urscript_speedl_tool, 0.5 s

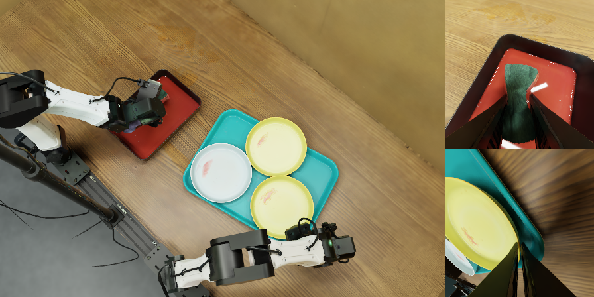R 197 1275 148, -13 93 34, 32 36 -88, 3. L -217 1250 545, 24 75 61, 93 -1 -36, 34. Camera 1301, 0 95 31, 100 0 0

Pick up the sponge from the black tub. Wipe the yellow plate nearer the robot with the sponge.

speedl(in_tool([0.000, 0.000, 0.000, 0.00, 0.00, 0.00]), a=5) # right
rq_move(255) # right
speedl(in_tool([0.010, 0.083, -0.041, -0.28, 0.02, 0.33]), a=5) # left
rq_move(255) # left
